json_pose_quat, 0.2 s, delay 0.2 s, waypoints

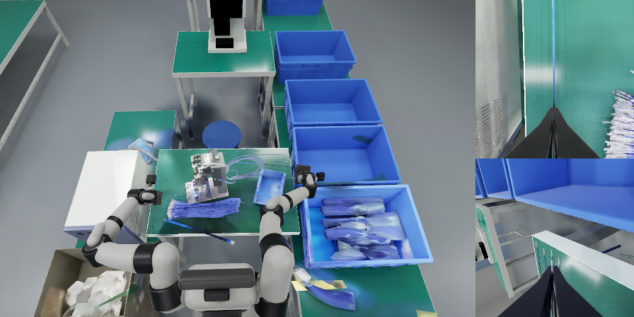R 599 -393 67, 79 -6 -60, -60 9 -80, 1. L 451 351 47, 35 1 -94, -1 -100 -1, 1. Camera -90 -46 1288, 53 -2 -85, -3 -100 0
{"right": {"position": [0.599, -0.393, 0.067], "rotation": [0.310, -0.593, 0.671, -0.319], "gripper": 0.001}, "left": {"position": [0.451, 0.351, 0.047], "rotation": [0.007, -0.984, 0.004, -0.179], "gripper": 0.001}}

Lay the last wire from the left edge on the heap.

{"right": {"position": [0.599, -0.394, 0.068], "rotation": [0.313, -0.594, 0.671, -0.315], "gripper": 0.000}, "left": {"position": [0.452, 0.353, 0.049], "rotation": [0.014, -0.984, 0.002, -0.180], "gripper": 0.000}}
